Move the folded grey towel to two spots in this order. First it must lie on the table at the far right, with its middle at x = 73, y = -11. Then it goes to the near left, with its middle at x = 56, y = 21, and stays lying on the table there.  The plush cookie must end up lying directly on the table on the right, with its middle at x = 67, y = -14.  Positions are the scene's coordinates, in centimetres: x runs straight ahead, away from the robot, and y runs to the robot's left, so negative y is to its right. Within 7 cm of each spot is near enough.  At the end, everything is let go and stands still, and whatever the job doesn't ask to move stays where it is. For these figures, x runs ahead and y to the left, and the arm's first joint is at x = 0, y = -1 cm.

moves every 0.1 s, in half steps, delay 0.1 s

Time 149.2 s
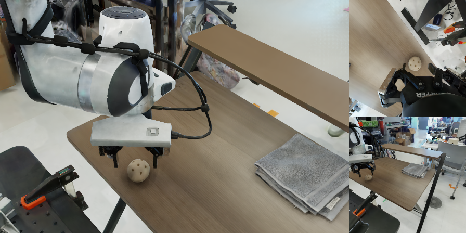C539 R483652394499600501400499499076e458493335

R509538513498502498460
R511526515498504498460
R511520513498504498460
R511518511498504498460
R509518509498504498460
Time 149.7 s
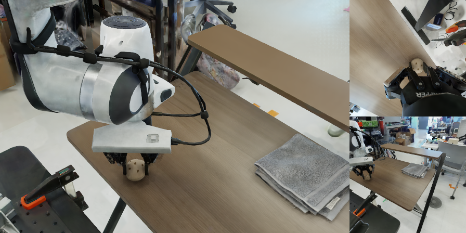C539 R483655394499600501400499498042e459496337

R507518507498504498460
R504516504498502500460
R502512502
R500510500
R500510498
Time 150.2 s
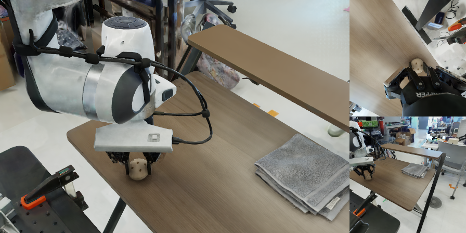C539 R484656396500600501400500499042e459496338

R498510496
R498492496
R498474496
R498440496
R497408494
R495412491
R493424485
